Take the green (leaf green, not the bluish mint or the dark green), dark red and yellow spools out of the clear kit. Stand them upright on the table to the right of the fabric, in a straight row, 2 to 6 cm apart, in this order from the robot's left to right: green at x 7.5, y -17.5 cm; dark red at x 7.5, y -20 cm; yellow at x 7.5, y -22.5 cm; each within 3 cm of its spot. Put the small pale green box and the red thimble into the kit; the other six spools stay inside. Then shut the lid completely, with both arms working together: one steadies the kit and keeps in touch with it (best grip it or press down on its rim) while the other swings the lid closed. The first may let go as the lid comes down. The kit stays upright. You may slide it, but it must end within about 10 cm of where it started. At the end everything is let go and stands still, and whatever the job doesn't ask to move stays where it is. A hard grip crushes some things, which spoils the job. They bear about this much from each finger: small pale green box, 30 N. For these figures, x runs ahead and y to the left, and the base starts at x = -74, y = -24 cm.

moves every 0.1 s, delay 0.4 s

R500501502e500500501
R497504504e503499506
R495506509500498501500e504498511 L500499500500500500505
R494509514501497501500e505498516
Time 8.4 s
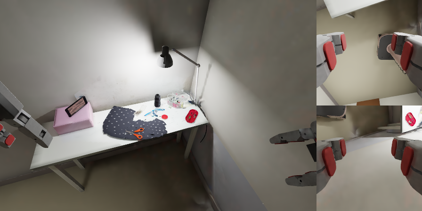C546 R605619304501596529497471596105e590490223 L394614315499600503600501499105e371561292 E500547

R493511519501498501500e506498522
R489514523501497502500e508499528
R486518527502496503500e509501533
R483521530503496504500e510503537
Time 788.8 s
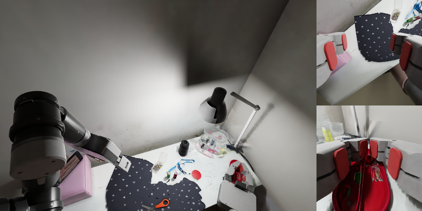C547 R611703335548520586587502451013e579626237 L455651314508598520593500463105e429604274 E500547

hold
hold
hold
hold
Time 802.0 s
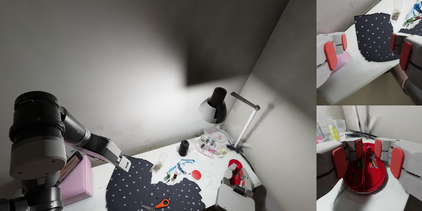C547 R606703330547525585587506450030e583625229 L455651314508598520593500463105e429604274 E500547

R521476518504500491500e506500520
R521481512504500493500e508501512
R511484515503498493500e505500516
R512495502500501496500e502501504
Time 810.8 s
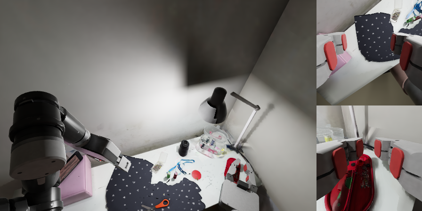C546 R611698334548519586587501451030e585625235 L455651314508598520593501463104e429604274 E500547

hold
hold
hold
hold
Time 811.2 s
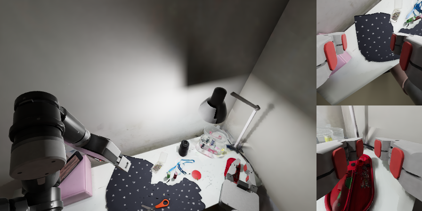C546 R611698334548519586587501451030e585625235 L455651314508598520593501463105e429604274 E500547

hold
hold
hold
hold
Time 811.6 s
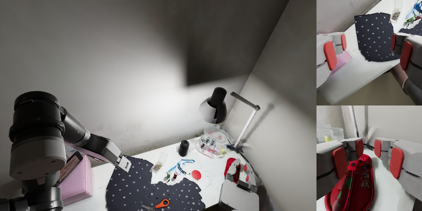C546 R611698334548519586587501451030e585625235 L455651314508598520593501463105e429604274 E500547

hold
hold
hold
hold
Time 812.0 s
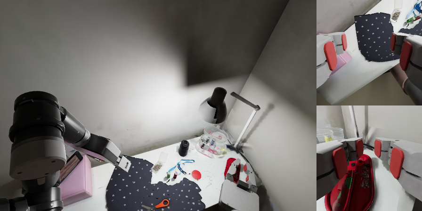C546 R611698334548519586587501451030e585625235 L455651314507598520593501463104e429604274 E500547

hold
hold
hold
hold
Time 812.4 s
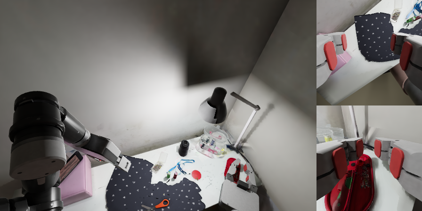C546 R611698334548519586587501451030e585625235 L455651314507598520593501463105e429604274 E500547

hold
hold
hold
hold
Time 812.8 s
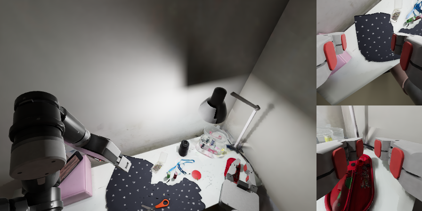C546 R611698334548519586587501451030e585625235 L455651314507598520593501463105e429604274 E500547

hold
hold
hold
hold
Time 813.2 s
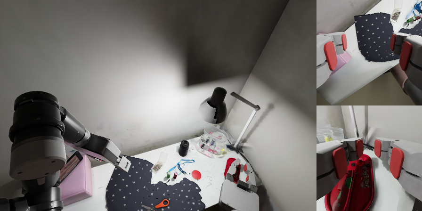C546 R611698334548519586587501451030e585625235 L455651314507598520593501463105e429604274 E500547

hold
hold
hold
hold
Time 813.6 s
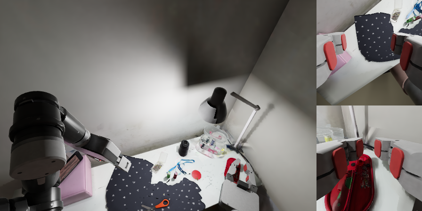C546 R611698334548519586587501451030e585625235 L455651314507598520593501463106e429604274 E500547

hold
hold
hold
hold
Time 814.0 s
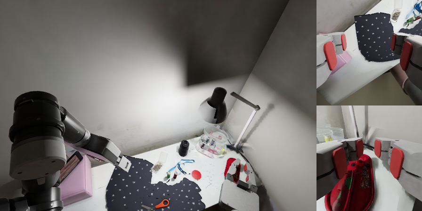C546 R611698334548519586587501451030e585625235 L455651314507598520593501463105e429604274 E500547

hold
hold
hold
hold
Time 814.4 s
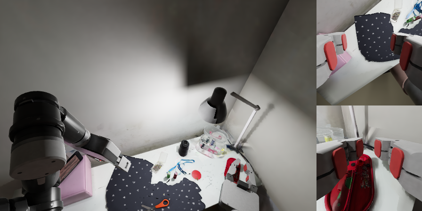C546 R611698334548519586587501451030e585625235 L455651314507598520593501463104e429604274 E500547

hold
hold
hold
hold
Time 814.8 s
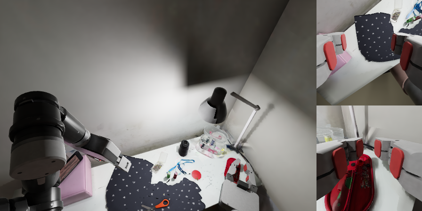C546 R611698334548519586587501451030e585625235 L455651314507598520593501463105e429604274 E500547

hold
hold
hold
hold
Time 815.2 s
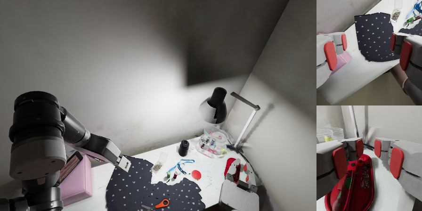C546 R611698334548519586587501451030e585625235 L455651314507598520593501463104e429604274 E500547

hold
hold
hold
hold
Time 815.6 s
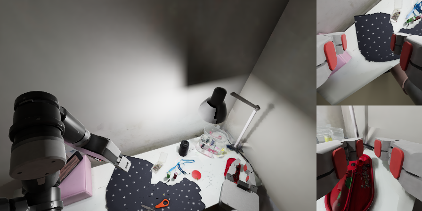C546 R611698334548519586587501451030e585625235 L455651314507598520593501463105e429604274 E500547

hold
hold
hold
hold
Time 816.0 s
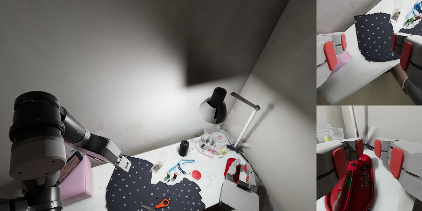C546 R611698334548519586587501451030e585625235 L455651314507598520593501463105e429604274 E500547

hold
hold
hold
hold
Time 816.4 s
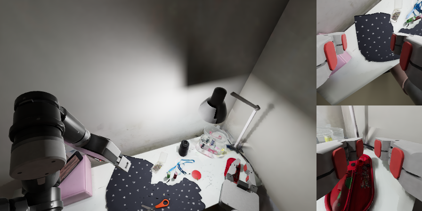C546 R611698334548519586587501451030e585625235 L455651314507598520593501463104e429604274 E500547

hold
hold
hold
hold
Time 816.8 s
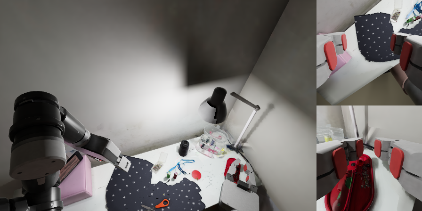C546 R611698334548519586587501451030e585625235 L455651314507598520593501463105e429604274 E500547

hold
hold
hold
hold
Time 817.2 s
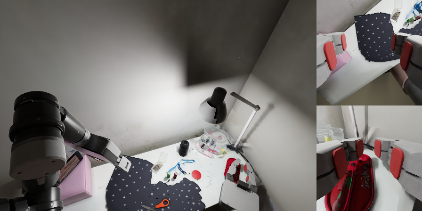C546 R611698334548519586587501451030e585625235 L455651314507598520593501463105e429604274 E500547

hold
hold
hold
hold
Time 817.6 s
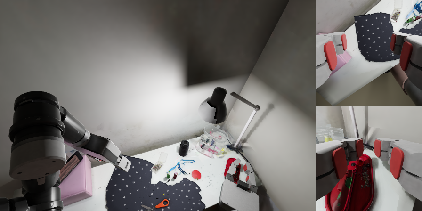C546 R611698334548519586587501451030e585625235 L455651314507598520593501463104e429604274 E500547

hold
hold
hold
hold
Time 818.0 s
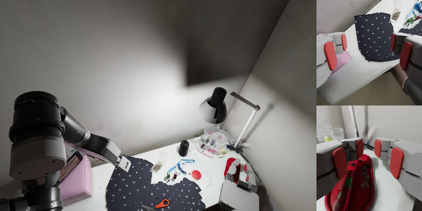C546 R611698334548519586587501451030e585625235 L455651314507598520593501463105e429604274 E500547

hold
hold
hold
hold
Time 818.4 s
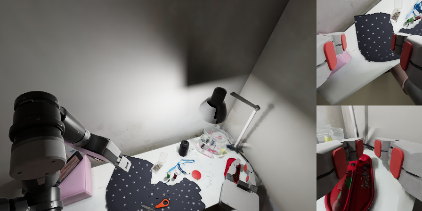C546 R611698334548519586587501451030e585625235 L455651314507598520593501463105e429604274 E500547

hold
hold
hold
hold
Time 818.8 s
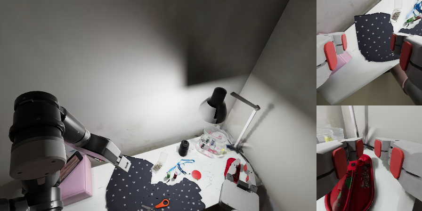C546 R611698334548519586587501451030e585625235 L455651314507598520593501463104e429604274 E500547

hold
hold
hold
hold
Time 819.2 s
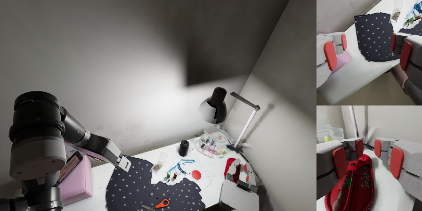C546 R611698334548519586587501451030e585625235 L455651314507598520593501463105e429604274 E500547

hold
hold
hold
hold
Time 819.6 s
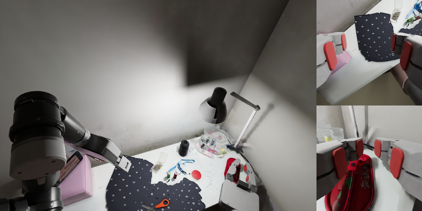C546 R611698334548519586587501451030e585625235 L455651314507598520593501463105e429604274 E500547

hold
hold
hold
hold
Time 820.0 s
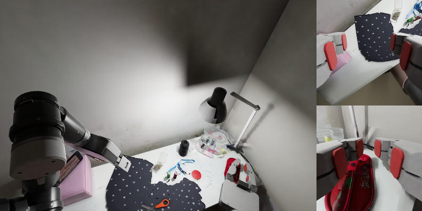C546 R611698334548519586587501451030e585625235 L455651314507598520593501463104e429604274 E500547

hold
hold
hold
hold
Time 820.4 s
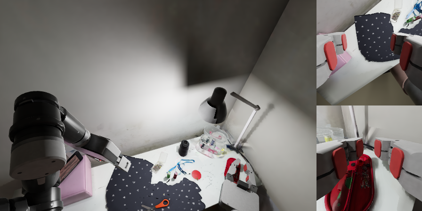C546 R611698334548519586587501451030e585625235 L455651314507598520593501463105e429604274 E500547

hold
hold
hold
hold
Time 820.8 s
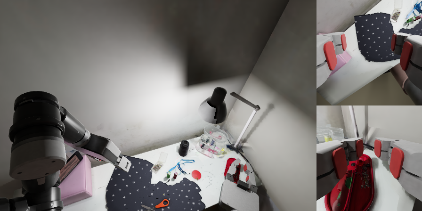C546 R611698334548519586587501451030e585625235 L455651314507598520593501463105e429604274 E500547

hold
hold
hold
hold
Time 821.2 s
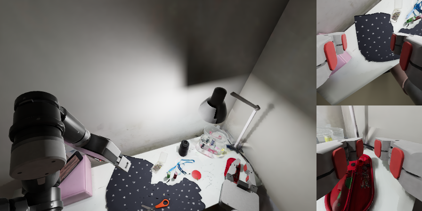C546 R611698334548519586587501451030e585625235 L455651314507598520593501463104e429604274 E500547

hold
hold
hold
hold
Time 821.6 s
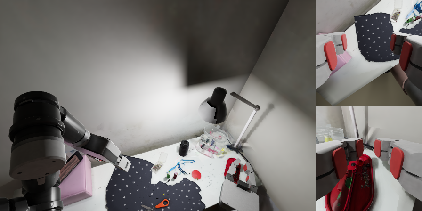C546 R611698334548519586587501451030e585625235 L455651314507598520593501463105e429604274 E500547

hold
hold
hold
hold
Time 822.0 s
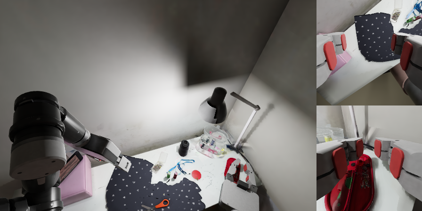C546 R611698334548519586587501451030e585625235 L455651314507598520593501463105e429604274 E500547

hold
hold
hold
hold
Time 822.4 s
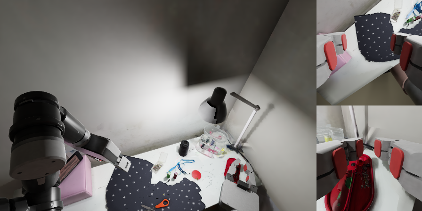C546 R611698334548519586587501451030e585625235 L455651314507598520593501463104e429604274 E500547

hold
hold
hold
hold
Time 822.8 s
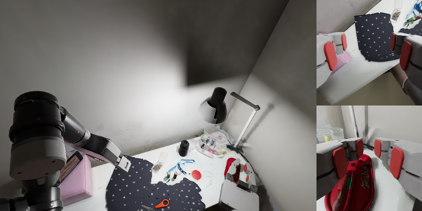C546 R611698334548519586587501451030e585625235 L455651314507598520593501463105e429604274 E500547

hold
hold
hold
hold
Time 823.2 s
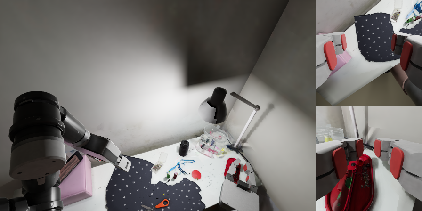C546 R611698334548519586587501451030e585625235 L455651314507598520593501463105e429604274 E500547

hold
hold
hold
hold
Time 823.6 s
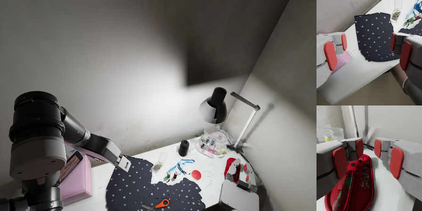C546 R611698334548519586587501451030e585625235 L455651314507598520593501463104e429604274 E500547

hold
hold
hold
hold
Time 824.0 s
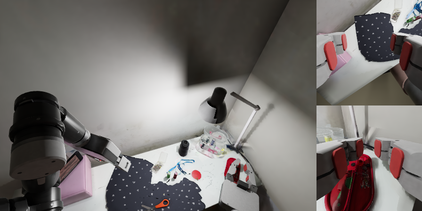C546 R611698334548519586587501451030e585625235 L455651314507598520593501463105e429604274 E500547

hold
hold
hold
hold
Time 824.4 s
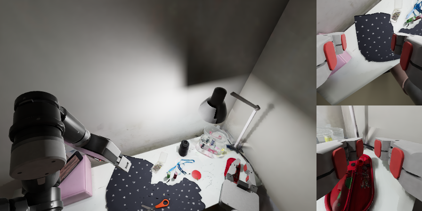C546 R611698334548519586587501451030e585625235 L455651314507598520593501463105e429604274 E500547

hold
hold
hold
hold
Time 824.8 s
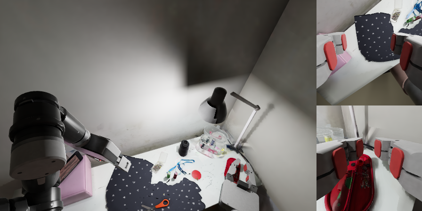C546 R611698334548519586587501451030e585625235 L455651314507598520593501463104e429604274 E500547

hold
hold
hold
hold
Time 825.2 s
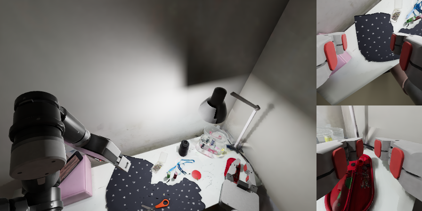C546 R611698334548519586587501451030e585625235 L455651314507598520593501463105e429604274 E500547

hold
hold
hold
hold
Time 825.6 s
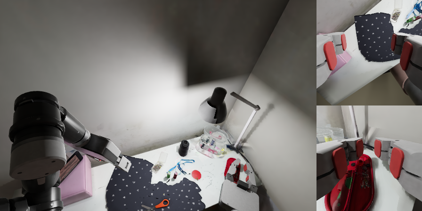C546 R611698334548519586587501451030e585625235 L455651314507598520593501463106e429604274 E500547

hold
R500495500 L500506500
R500489500 L501512499
R499489500 L500514499
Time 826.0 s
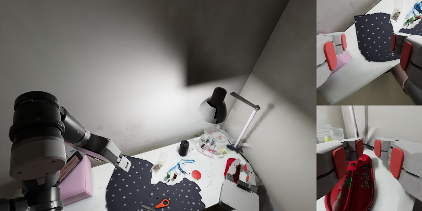C546 R611698334548519586587501451030e585625234 L455651314507598520593501463105e429604274 E500547

R500491499 L499514500e484509500
R500491499501500500500 L499514500e483509501
R499491500e504500496 L499514500
R500494500 L499510500
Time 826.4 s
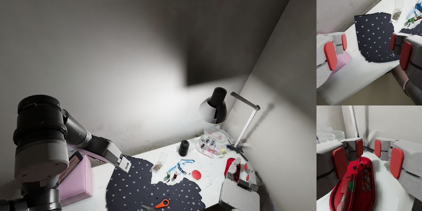C546 R611695334548519586587501451030e589626230 L455654314507598521593501463105e427605274 E500547

R500496501502500499500 L499510500
R499497501503500499500 L500513500
R498497501503500499500 L499514499
R498497501 L499514499
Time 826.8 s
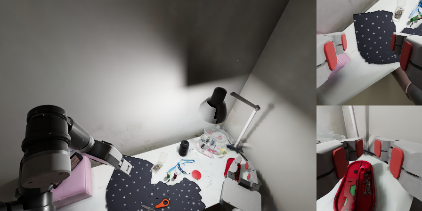C546 R610691334548518586587501451030e592626228 L455659314507598521593501463105e422609273 E500547

R499498502502500499500 L499513499
R499498502503500499500 L499512499
R499499501 L500508500
R499499501502499499500 L500507500
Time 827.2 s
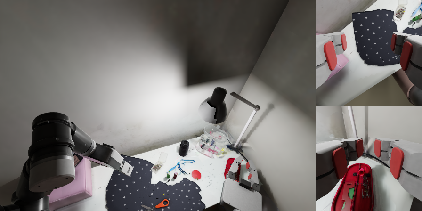C546 R611690334548514586587501451030e590626230 L455664314508597521593500463105e419612271 E500547

R499498501503499498500 L500508500
R498499502502500498500 L499508500
R498499502503500499500 L500507500
R499501501502500499500 L500508500
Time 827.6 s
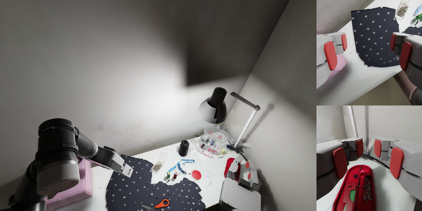C546 R611689334548510587587502451030e585626234 L455669314508597521593500463105e417614270 E500547

R500500501502500498500 L500507499e505509495
R499500501502500499500 L500507500e507511495
R500500500502500499500 L500505499
R499502501 L500505500
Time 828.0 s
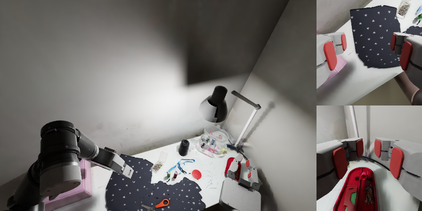C546 R610686335548506588588502452030e581625239 L455670314508598521593500463106e417615269 E500547

R500500501502500499500 L500504500
R499500501504500498500 L500504500
R498502501503500499500 L500504501
R499500501503500499500e500506500 L501504501e500506499
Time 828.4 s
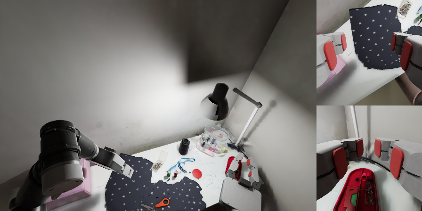C546 R613679336548503588588502452030e584621240 L459666316508597521593501463105e422611270 E500547

R499498501503500498500 L500503500
L500504500
R500499501502500499500 L500503500
R500498501503500499500 L500503500
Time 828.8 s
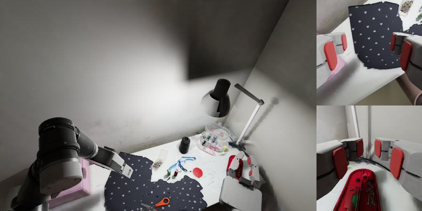C545 R614675339547500588588503453030e586620243 L460663317507598520593501463104e425609272 E500547

R499499501504500499500 L501502500
R499498501504500498500
R498500502504499498500 L501502501
R499498502505499498500
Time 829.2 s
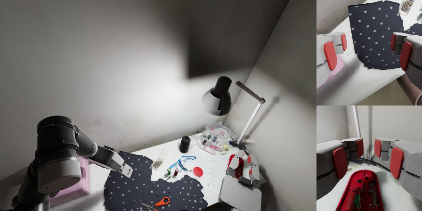C546 R611675339547497588588503453030e583623242 L458665317507598520593501463105e423611272 E500547

R499501501503500498500
R499500501503500498500 L500497500
R499498501504500498500 L499495499e503502512
L501496500e499501509
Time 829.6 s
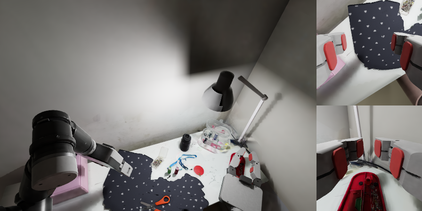C546 R609669339546491588589503454030e582623242 L457661316507598520593501463105e424609273 E500547

L498495501
L499496499
L500496500
L500498500
